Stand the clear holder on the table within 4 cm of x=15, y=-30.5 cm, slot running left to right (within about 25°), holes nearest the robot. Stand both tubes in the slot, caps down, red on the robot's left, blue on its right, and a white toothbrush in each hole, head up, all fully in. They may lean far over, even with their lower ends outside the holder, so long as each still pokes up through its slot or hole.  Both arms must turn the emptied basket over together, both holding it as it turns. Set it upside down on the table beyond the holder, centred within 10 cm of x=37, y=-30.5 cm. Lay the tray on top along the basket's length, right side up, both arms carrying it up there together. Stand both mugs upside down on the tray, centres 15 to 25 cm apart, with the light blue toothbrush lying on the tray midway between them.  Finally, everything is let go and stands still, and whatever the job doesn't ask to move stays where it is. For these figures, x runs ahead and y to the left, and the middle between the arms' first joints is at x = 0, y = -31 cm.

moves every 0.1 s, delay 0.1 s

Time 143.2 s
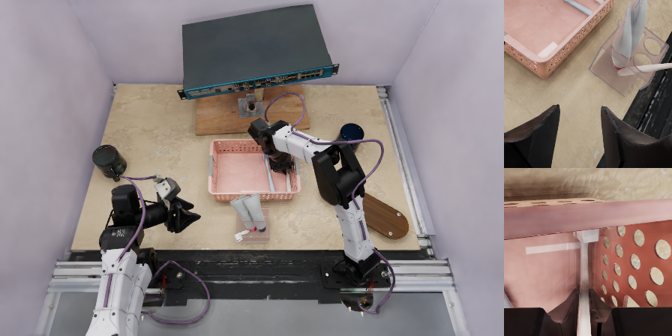C561 R536740380534590527594465502008 L463710331582533547556475421042

R500506499499500501493
R499506499499500501493
R499506499
R499506499
R495495501
R491484503
R487467503501501501493
R483450504505501502493
R483432502509501503493
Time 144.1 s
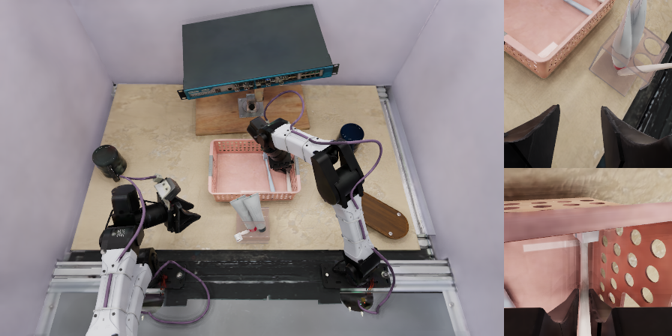C561 R536738380535590525593464503008 L463710331582533547556475421042

R482420499512501503493
R486430498511501503493
R489425495513498507493
R493426490513494509493
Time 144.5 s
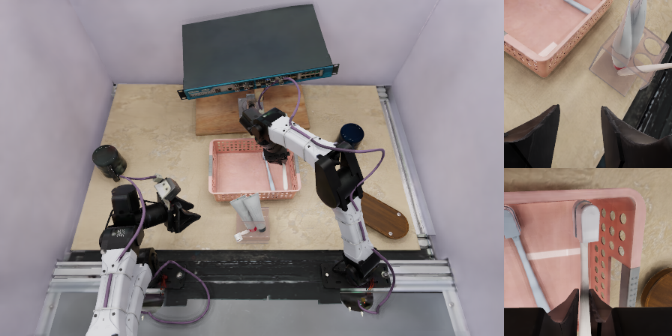C561 R531724382534588532593464501008 L463710331582533547556475421042

R496433485513488512493
R497442480512482514493
R497455479511478515493
R492463483510476518493
